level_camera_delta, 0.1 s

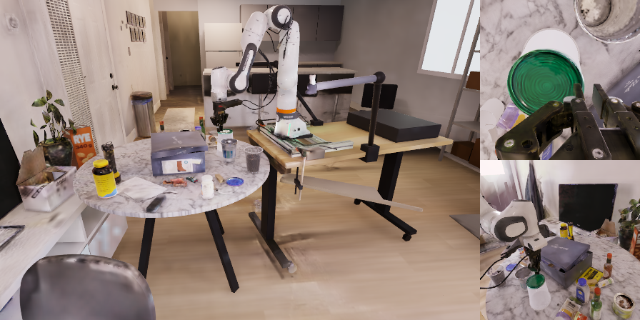R -117 470 1583, 0 100 0, -62 0 -79, 18. Camera 635, 0 39 92, 100 0 0

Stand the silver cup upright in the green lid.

R507481463510497493517
